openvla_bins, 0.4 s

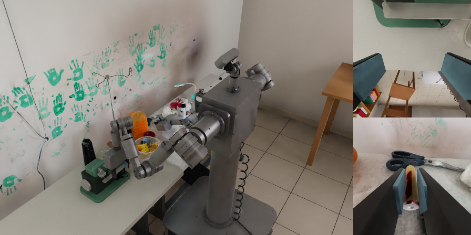R -137 37 2210, -70 3 71, 60 -51 61, 14. L -292 276 1618, 1 84 54, 57 -45 69, 82. Camera 1314, 0 -83 -56

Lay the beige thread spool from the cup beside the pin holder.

128 128 128 128 128 129 29 128 128 128 128 128 128 255
